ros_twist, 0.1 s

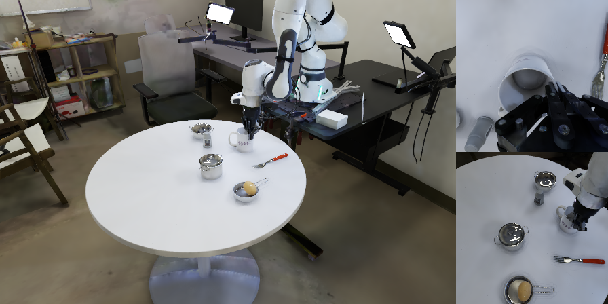R 412 45 81, 0 0 -100, 6 100 0, 6. Camera 1220 1002 799, -49 -69 -54, -81 58 0

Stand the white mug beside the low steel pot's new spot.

twist: {linear: {x: -0.010, y: 0.001, z: 0.049}, angular: {x: 0.00, y: 0.00, z: 0.00}}
gripper: {position: 0.000}
